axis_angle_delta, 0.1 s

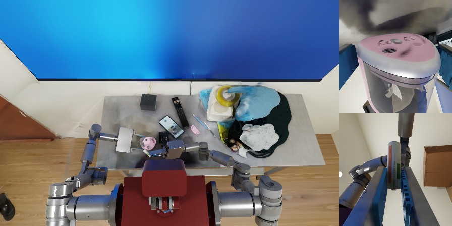R 261 70 213, -21 96 19, -15 16 -98, 13. L 382 136 36, -2 -89 -45, 96 -15 24, 73. Camera -36 -6 1311, 44 -2 -90, -2 -100 1

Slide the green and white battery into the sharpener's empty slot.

right position: 2.2 -0.4 -0.8; rotation: 0.00 0.97 -0.25 15.8; gripper: 0.9
left position: -0.1 0.2 -0.2; rotation: 0.90 0.40 -0.19 1.1; gripper: 3.3
